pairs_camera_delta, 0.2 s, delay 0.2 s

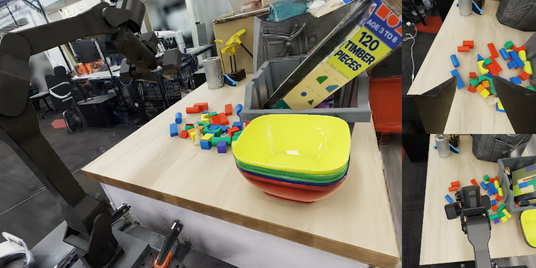R -115 -171 661, 38 27 89, 92 -3 -38, 53. Camera 353, -21 -86 -46

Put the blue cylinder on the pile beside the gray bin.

position x=+1 y=+6 z=+24 rotation rx=-2.1 ry=-2.6 rz=-1.4 grip=+1
